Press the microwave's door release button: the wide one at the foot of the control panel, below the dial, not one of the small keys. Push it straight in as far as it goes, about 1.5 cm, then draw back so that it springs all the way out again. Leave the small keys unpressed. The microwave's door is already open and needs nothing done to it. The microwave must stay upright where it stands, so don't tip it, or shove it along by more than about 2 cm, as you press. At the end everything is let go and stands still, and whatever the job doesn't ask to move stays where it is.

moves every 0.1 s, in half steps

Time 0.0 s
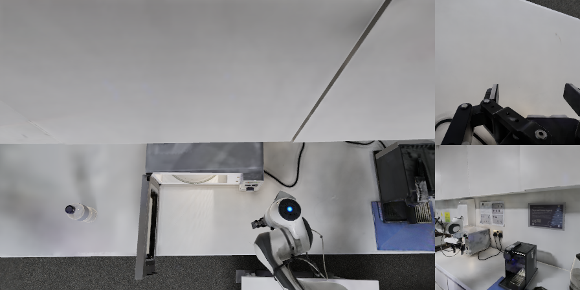C574 R547859278495600497405494471087e592748177

R498500500501494494485
R498500502501486488485
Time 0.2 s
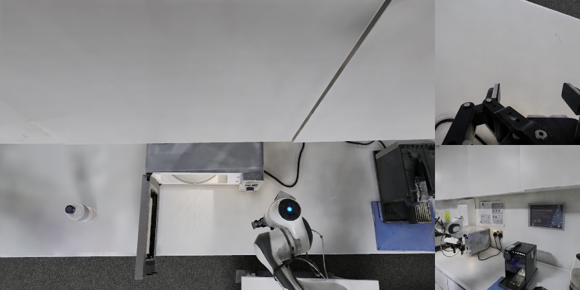C574 R547859278495600497405495470078e592748177

R496500504503474478475
R491498505503464470484
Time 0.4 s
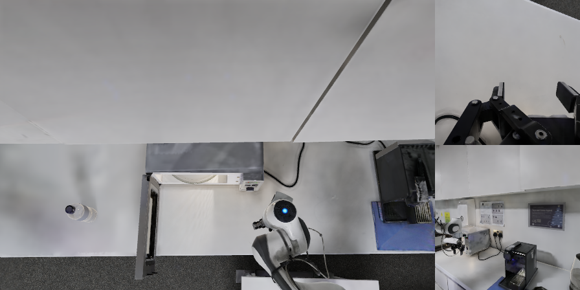C574 R546860277501600498407500464067e591748178

R487496507503450460471
R485494510504442452480
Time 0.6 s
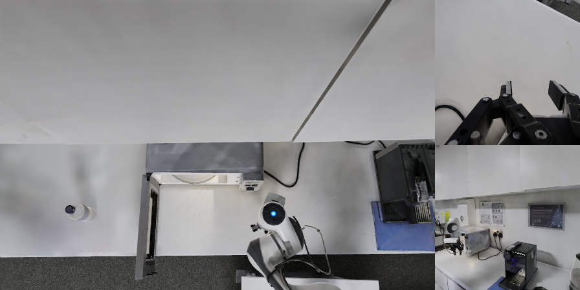C574 R546860277508600500410507456054e591748178

R482494516503428442475
R480494520504418434484
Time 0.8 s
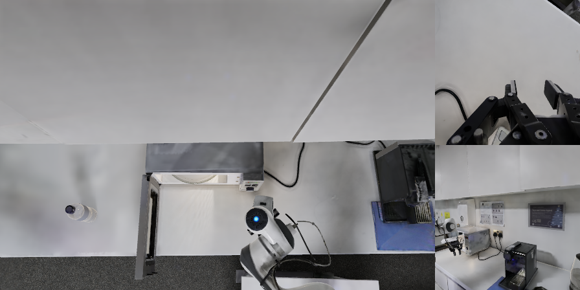C574 R545860277525597507425524438038e588748181

R477496524502410432471
R475496527502408430480
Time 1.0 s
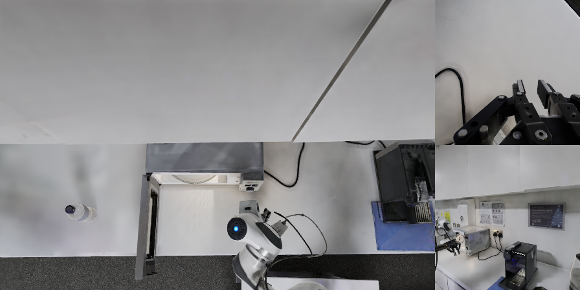C574 R543860278540590516447537423020e586749184

R476498529500406430475
R476498533500406430485
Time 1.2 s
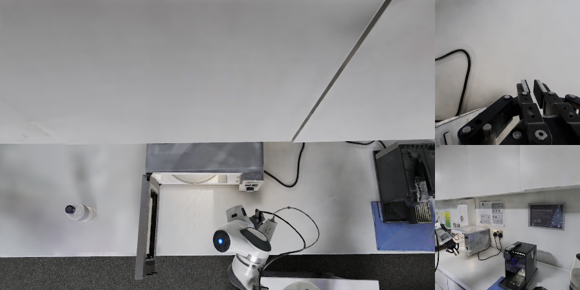C574 R542861280550582528475545414009e584749187

R474500535502406430486
R474500537502404430495
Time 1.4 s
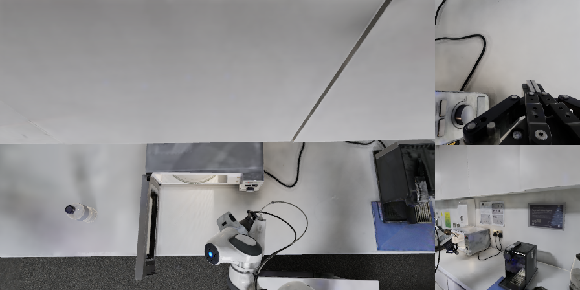C574 R539861282554572543505548412000e582750190

R476504535504404430500
R478506534504404430500
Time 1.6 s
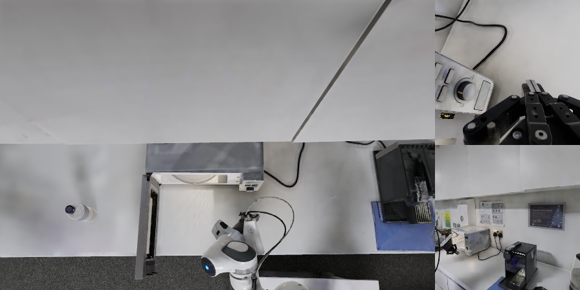C574 R537862285554562557535546418000e580750192

R478508534506404430500
R476510535506402432500
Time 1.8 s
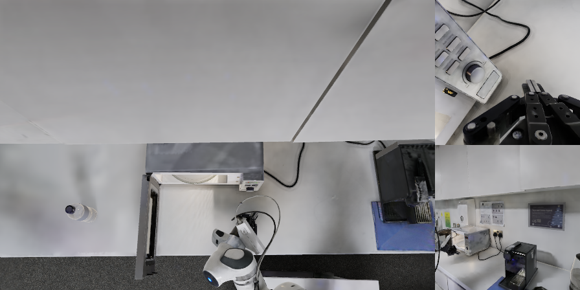C574 R536863288548551571561539431000e580750192

R474514533507406438500
R476516529507412442500
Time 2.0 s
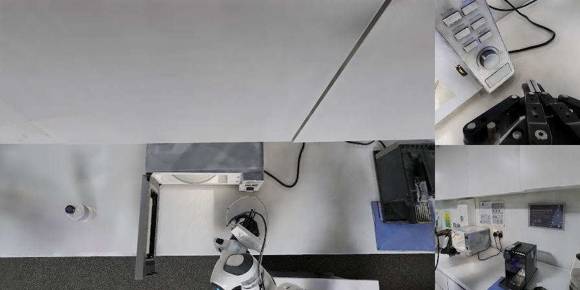C574 R533864291536542583582529450000e580751193

R481514526506422450500
R485514526505432454500
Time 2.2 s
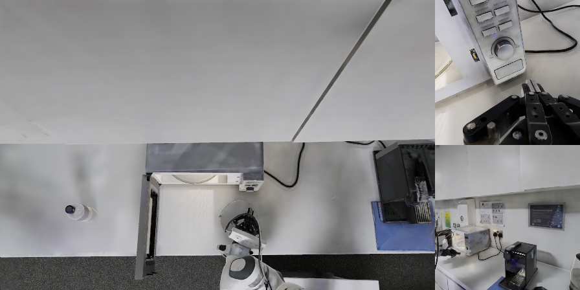C574 R531865292523536590593519469000e580751193

R489510525504442462500
R491506521504450468500
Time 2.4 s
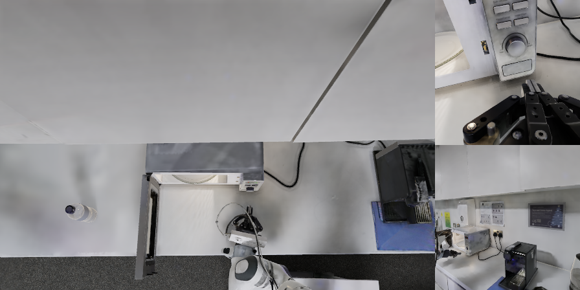C574 R530866294512533594598510483000e580750194

R494504515503462476500
R496502514502470480500
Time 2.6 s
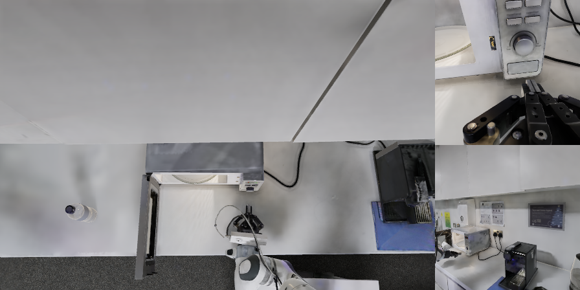C574 R529867295505531595600505493000e581750194

R497498508502482486500
R499496506499490492500
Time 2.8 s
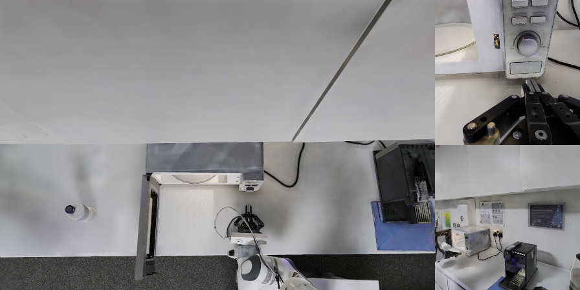C574 R529867296502531595600502497000e581750194

R502496504498494496500
R502494504
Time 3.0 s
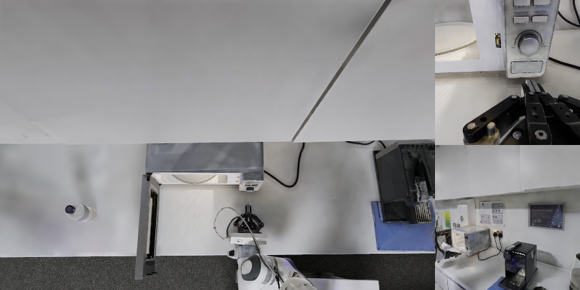C574 R529868295502531595600501498000e581750194

R503494506
R505494507
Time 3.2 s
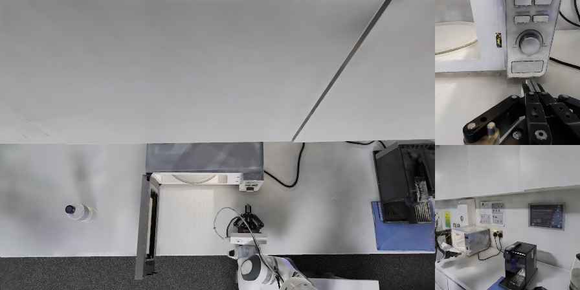C574 R529868296501531595600501499000e581750194

R505492505
R504492502
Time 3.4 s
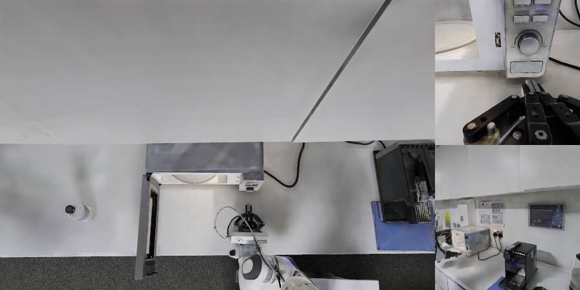C574 R529868296501531595600500499000e581750194

R500492500
R500494500
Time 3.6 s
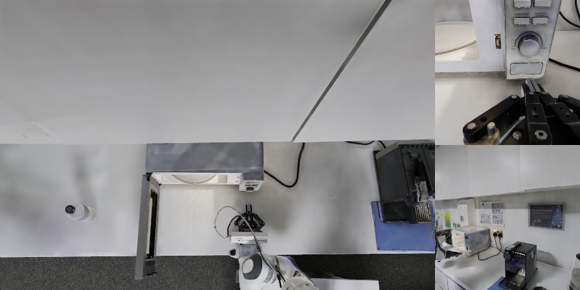C574 R529867296501531595600500499000e581750194

hold
hold
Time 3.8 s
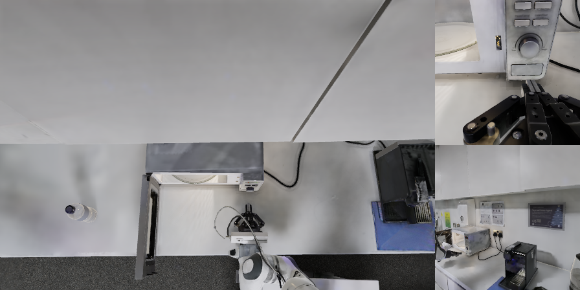C574 R529867296500531595600500500000e581750193

hold
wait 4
R502506516
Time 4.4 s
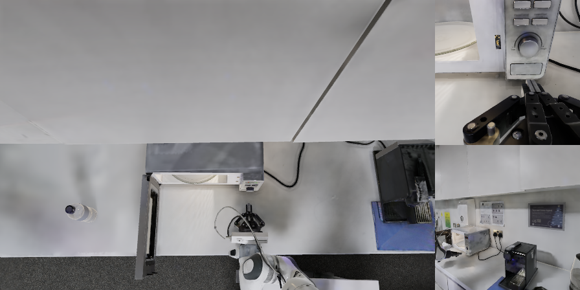C574 R529867296500531595600500500000e582750193

R504510533
R505516545
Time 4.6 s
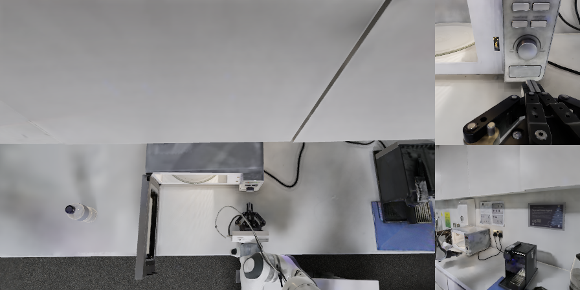C574 R531866298500530595600499500000e582750194

R502522555
R494526554
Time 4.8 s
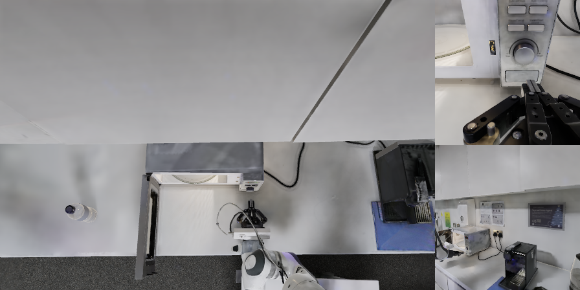C574 R532866301500530596600499500000e582751195

R490530551
R487528545
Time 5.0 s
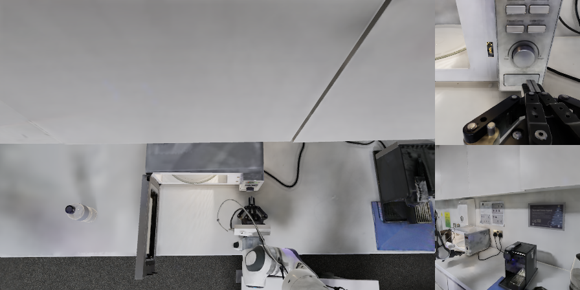C574 R532867304500530595600499500000e582751198

R487526539
R486524533
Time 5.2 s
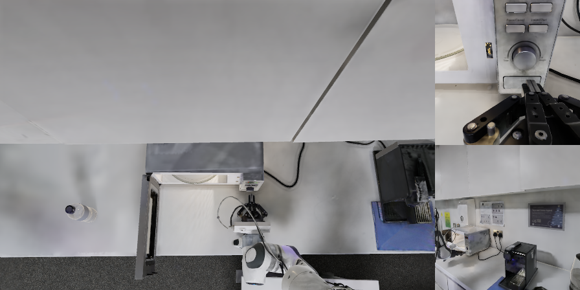C574 R532868306501530595600499500000e581752200

R487522529
R485520522
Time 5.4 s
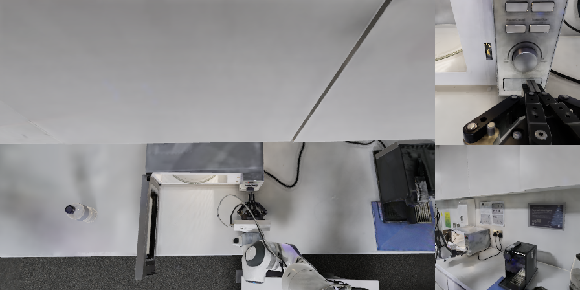C574 R532868308501530595600499500000e581752201

R486518518
R486518515
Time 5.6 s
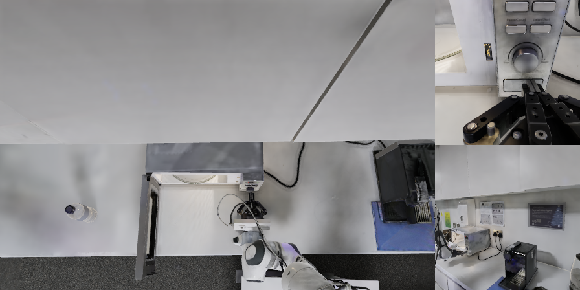C574 R532868308501530595600499500000e581752202

R486518513
R487518511
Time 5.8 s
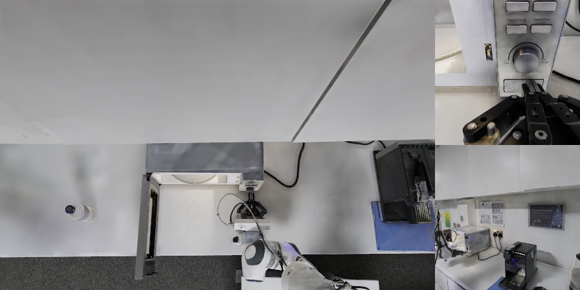C574 R532868309501530595600499500000e581752202

R489516511
R490516517
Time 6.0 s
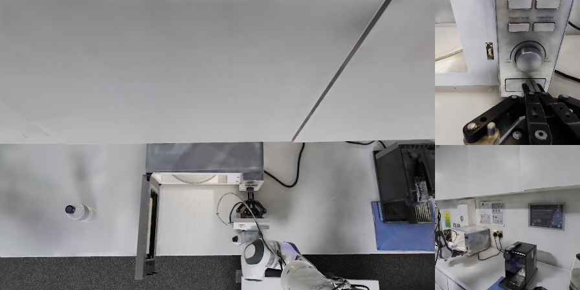C574 R531869309500531595600499500000e581753204

R492512519
R495510522
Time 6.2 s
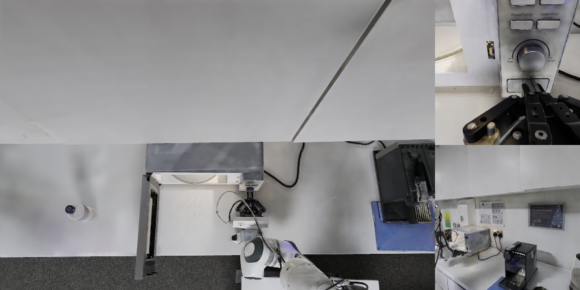C574 R531870310500531595600500500000e581753205

R497506522
R499504524
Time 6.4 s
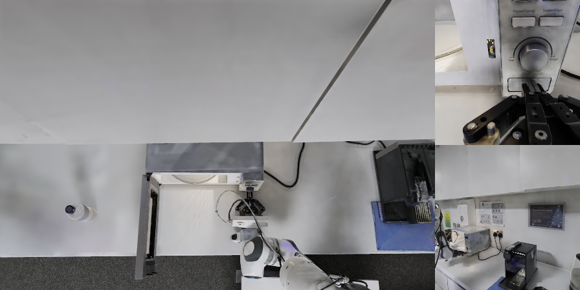C574 R531871311500531595600500500000e580754206

R501502528
R500500532
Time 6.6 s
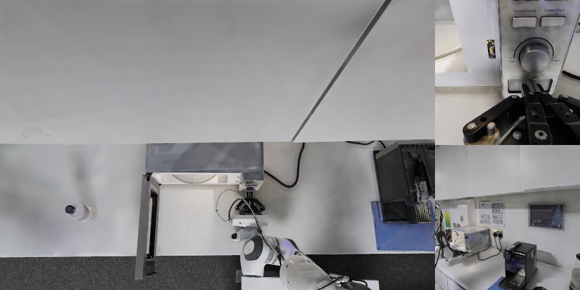C574 R531871312500531595600500500000e580754207

R500502532
R500502530
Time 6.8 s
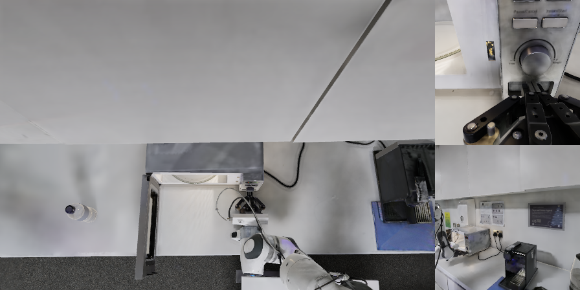C574 R530871313500531595600500500000e580754208

R500502530
R500502530
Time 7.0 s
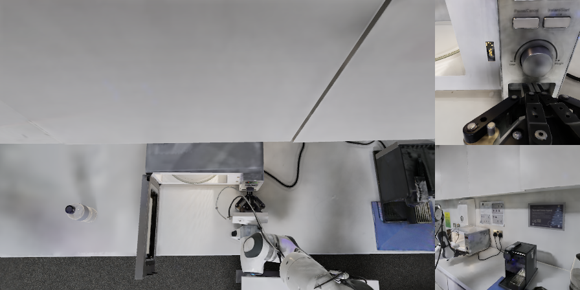C574 R530871314500531595600500500000e580754209

R500500530
R502500530
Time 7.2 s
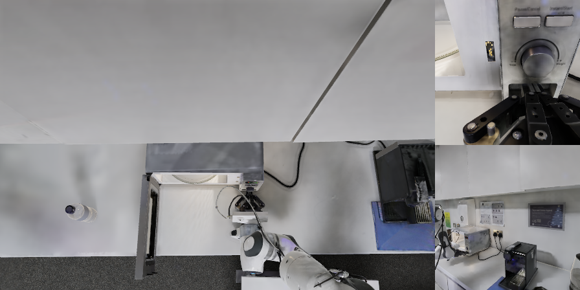C574 R530872315500532595600500500000e580755210

R502498534
R502498534
R502498534
R502498534
R502498534
R502498534
R502498534
R502498534
R502498534
R502496498
R500494464
R501488438
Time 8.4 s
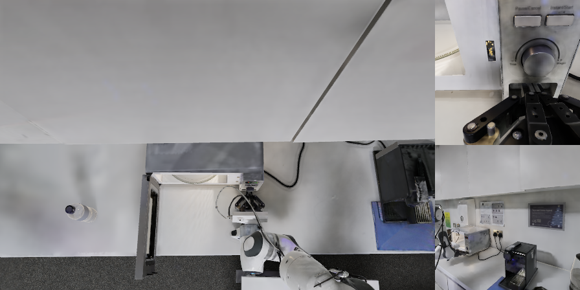C574 R530872315500532595600500500000e580755210

R500482411
R505472390
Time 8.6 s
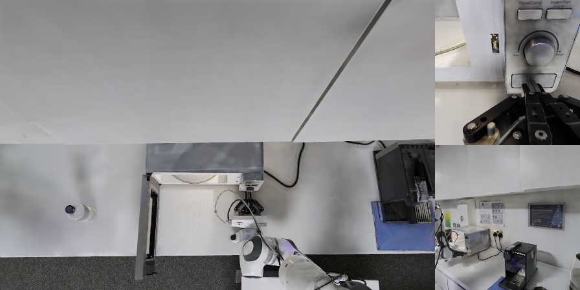C574 R529873309499533594600500501000e580754206

R509456384
R515436389506502501540
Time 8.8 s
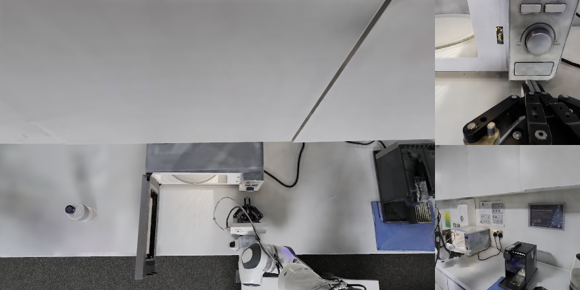C574 R528872302499534594600500501002e580752201

R518424393508502501540
R522424412506504501540
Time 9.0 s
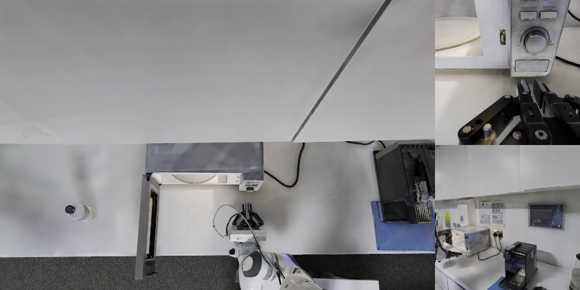C574 R527868296498534594600501502017e581750194

R524426430506504499540
R524444452506504497540
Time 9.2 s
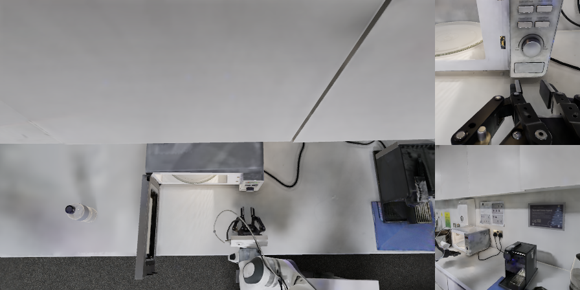C574 R528864292498533594600501502035e583749187

R522462468504504496540
R521478476504504496540
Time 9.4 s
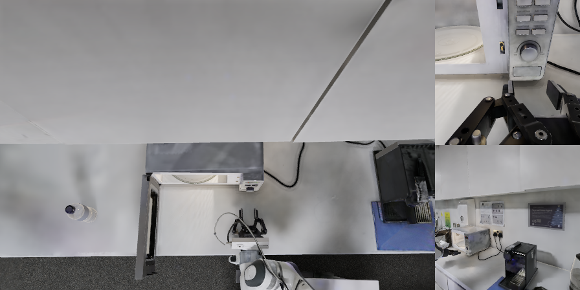C574 R528861291498532595600501502049e584749183

R518486480502504496538
R516490482502504496529
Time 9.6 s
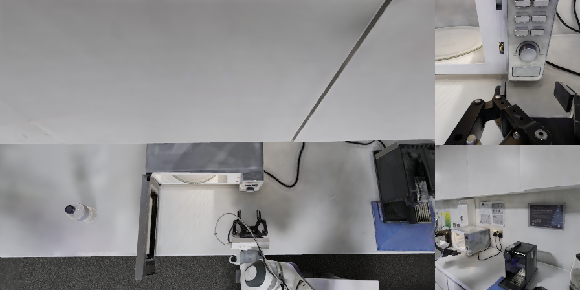C574 R529861291498532595600501501072e585749183

R514490482502504498520
R512488483502502498511
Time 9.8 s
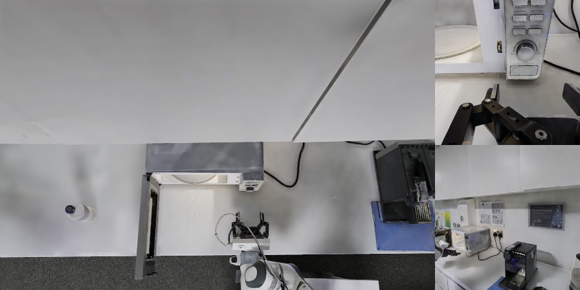C574 R529861290499532595600501500085e585749182

R507488489
R505490493
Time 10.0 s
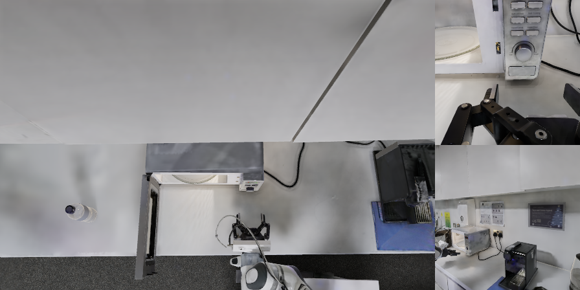C574 R530860289500531595600500500087e585749180

R502496498
hold
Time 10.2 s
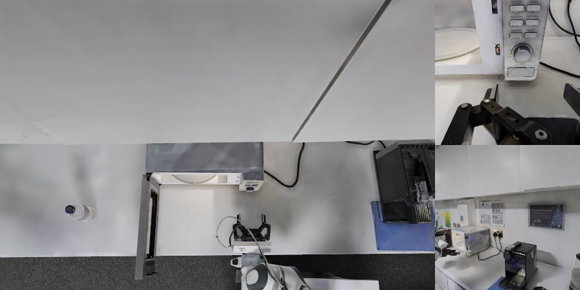C574 R531859288500531595600500500087e586749179

R498504502
R498504502
R498504502
R498504502
R498504502
R498504502
R498504502
R498504502
R498504502
R498504502
R498504504
R498504504
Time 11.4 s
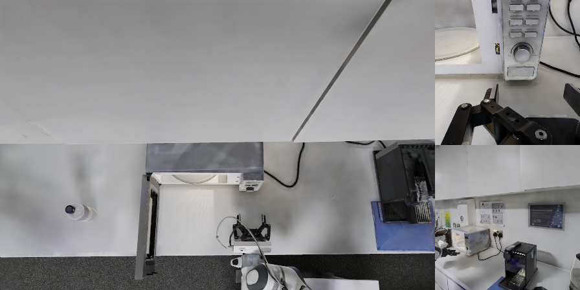C574 R531860288500531595600500500087e586749179

R498502504
R498500504
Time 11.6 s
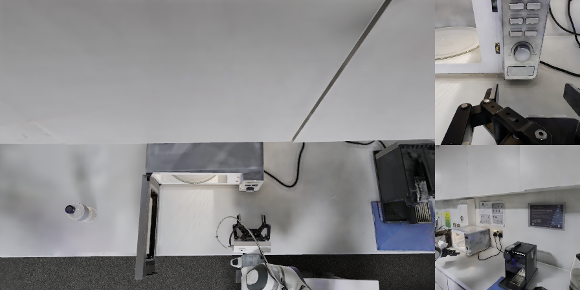C574 R530860288500531595600500500087e586749179

R498500504
hold
